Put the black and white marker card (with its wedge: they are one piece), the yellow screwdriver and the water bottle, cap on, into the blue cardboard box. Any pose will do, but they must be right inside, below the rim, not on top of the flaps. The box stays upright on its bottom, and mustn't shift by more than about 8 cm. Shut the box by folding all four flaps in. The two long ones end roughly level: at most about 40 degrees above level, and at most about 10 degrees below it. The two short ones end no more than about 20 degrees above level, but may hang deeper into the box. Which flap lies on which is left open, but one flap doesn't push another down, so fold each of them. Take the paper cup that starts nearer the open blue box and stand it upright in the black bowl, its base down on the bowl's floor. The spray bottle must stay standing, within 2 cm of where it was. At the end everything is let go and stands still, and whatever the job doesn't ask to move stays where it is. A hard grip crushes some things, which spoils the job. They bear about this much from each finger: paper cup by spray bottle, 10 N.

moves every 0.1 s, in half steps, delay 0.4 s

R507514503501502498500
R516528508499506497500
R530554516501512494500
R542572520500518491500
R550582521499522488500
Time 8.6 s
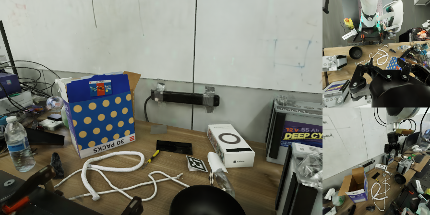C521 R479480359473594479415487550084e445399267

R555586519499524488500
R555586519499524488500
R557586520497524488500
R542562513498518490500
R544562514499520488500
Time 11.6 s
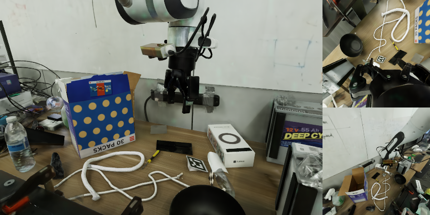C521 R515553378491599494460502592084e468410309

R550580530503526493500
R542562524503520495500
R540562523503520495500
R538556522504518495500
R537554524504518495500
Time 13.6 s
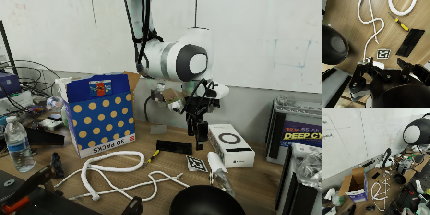C521 R530586385499600499488501599084e481432330

R505502504
hold
hold
hold
hold
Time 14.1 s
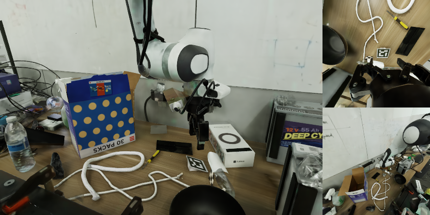C521 R531586386500600500490500599084e481433330

hold
hold
hold
R500516500
R499534502
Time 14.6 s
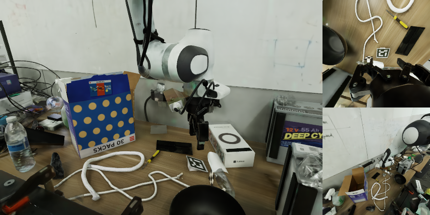C521 R531586386500600500490500600084e481433331

R500562504
R501578507
R499582511
R500562513
R500550513
R500540513
R499536511
R498532508
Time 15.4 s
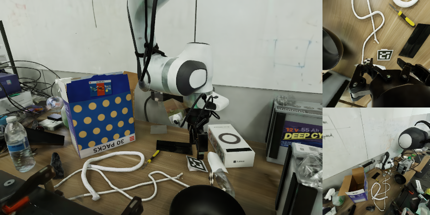C521 R532596386501600499490501600084e483440335

R498530508
R498524508
R498522508
R498520508
R499520506
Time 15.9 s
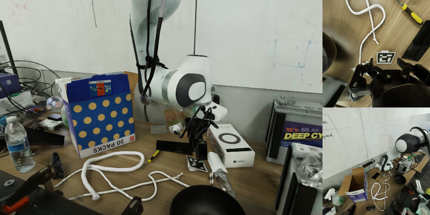C521 R532603386501600498490502600084e484446338

R497518505
R497512505
R497508505
R497504505503500504460
R497502505503500504460
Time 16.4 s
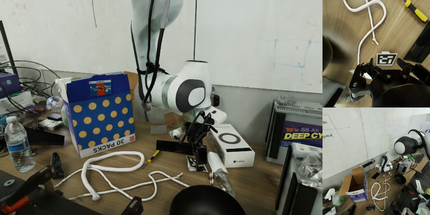C521 R532607387501600498490502600084e485449339

R498502504503500504460
R499502502504500502460
R500502500502500501460
R498502499500498500460
R497502496500498500460
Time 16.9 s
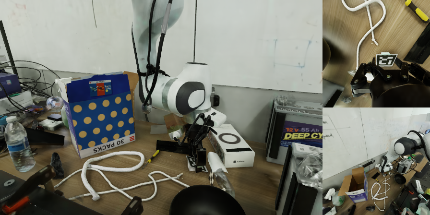C521 R532608387501600499490501600071e485450339

R497502496
R497502496
R497502496
R497502496
R497502496
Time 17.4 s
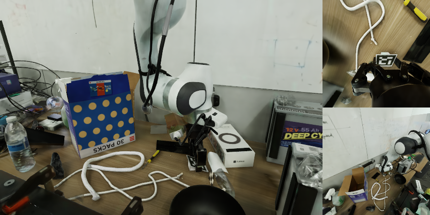C521 R532608388500600500491500600065e487450338

R497502496
R497502496
R497502496
R497502496
R497502496
R497502496
R497502496
R497502496
R497502496
R497502496
R497502496
R497502496
R497482496
R497464496
R495418497497496501490
R494370499497494501490
R470336508496490500490
R468360503495492502490
R444358502491490500490
R422368505491488500490
R405366513490488498490
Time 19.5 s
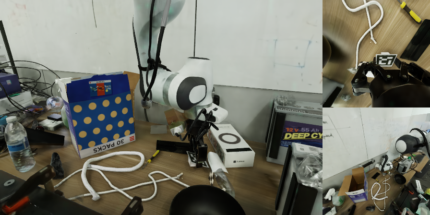C521 R532604389501600501489499599065e486448337

R390364523490490498490
R384362525490492498490
R384364525490492498490
R388366522490492498490
R392368522490494498490
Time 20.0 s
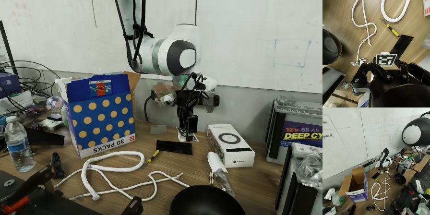C521 R522581396500600501480499598065e475430332

R395370521491494496490
R397370522491494496490
R398372525491494496490
R398372529491494496490
R400372535492494494490
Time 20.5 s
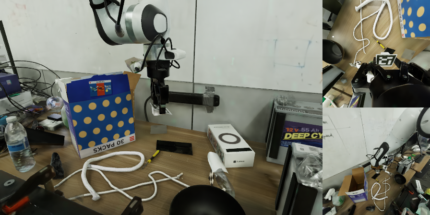C521 R501563405499600499473501596065e463420326

R402372536492494494490
R401374537492494494490
R403374538492494494490
R404374539493494492490
R403378541493494492490
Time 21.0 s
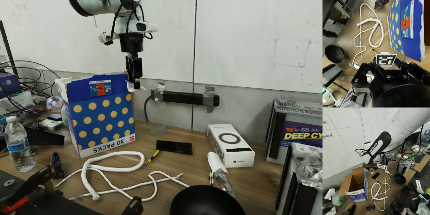C521 R478541414499600496464503593065e454412318

R403380543493492492490
R411420540491492491490
R420458538491490491490
R440492534491492491490
R471536524491496491490
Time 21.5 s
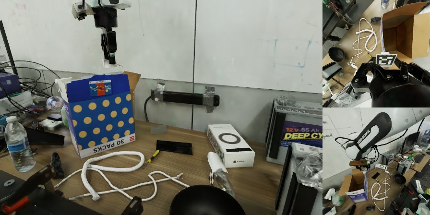C521 R456522423499600494457505590065e449410316

R495562515491498491490
R509578509494498490490
R513560510495498491490
R512562508498498490490
R512562508499498493490
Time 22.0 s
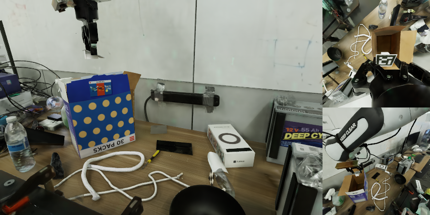C521 R440518428499600491449507586065e445413320

R510572507501496494490
R512550503501498494490
R521538488501498494490
R532526473501500494490
R547498451502500492490
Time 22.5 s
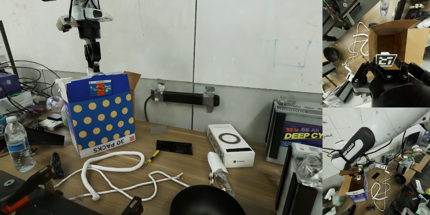C521 R440534429501599488448510585065e445418327

R560476433502500492490
R560458429501500494490
R563462417501500494490
R567474410503500495490
R559484417503500495490
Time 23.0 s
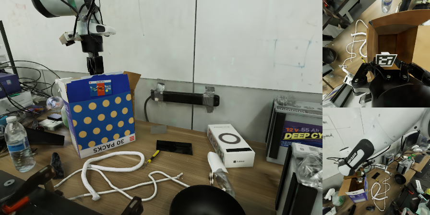C521 R442544427501599488447511584065e445420329

R553498425501500494490
R545504433501500494490
R534498452501500494490
R524490467501500494490
R517470483503500495490
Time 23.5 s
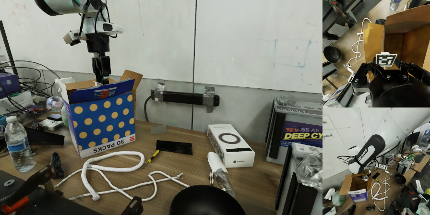C521 R451543416501599488447511584065e448414322

R511454494503500495490
R499456522503500495490
R487464547
R483472550
R477486564496502494490
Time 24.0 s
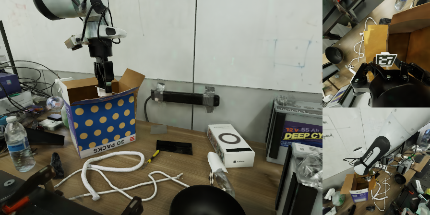C521 R454546410501599488447511584065e448413320

R472496573494502493490
R473502576494504493490
R474504574494506493490
R480502566494506493490
R484498557494506493490
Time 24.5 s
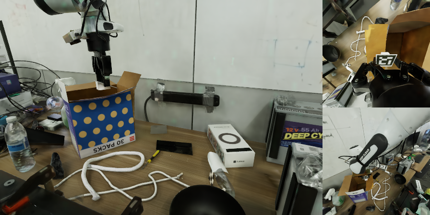C521 R451542418501600491445508583065e448414321

R489494548494506493490
R492492540494506493490
R494490532496506494490
R496488527496506494490
R496488522496508494490
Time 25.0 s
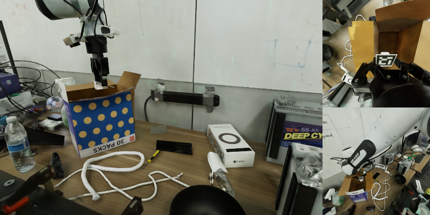C521 R445545429501600491444508583065e446421330

R495486520494508493490
R495486520494506493490
R495486515496506494490
R499486511496506494490
R502484505496506494490
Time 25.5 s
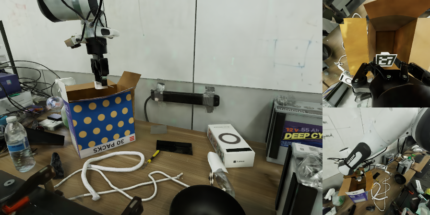C521 R444546434501600491444508583065e445424334

R503482504496506494490
R504482502496506494490
R503482499496506494490
R504484502496506494490
R504490500498504495490
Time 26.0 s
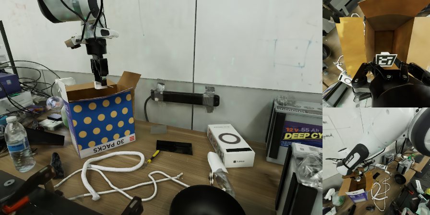C521 R443547437502600491444509583065e445426335

R506496501
R507500499
R507502499
R504502500
hold
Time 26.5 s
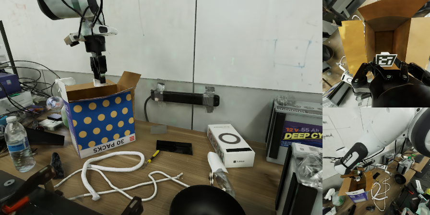C521 R442544437503599489447511584065e444426335

hold
hold
hold
R491516496
R486532493
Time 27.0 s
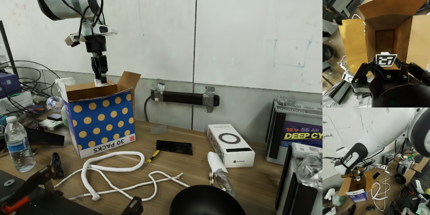C521 R443544437504599489447512584065e444427335

R478560490
R473582487
R472590489
R480596491
R489596495
R496586498
R499586502
R500590504
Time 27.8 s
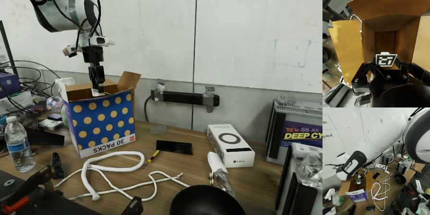C521 R439555435504599487447513584065e442431339

R502582505
R503586508
R501590512
R500582513
R500588513
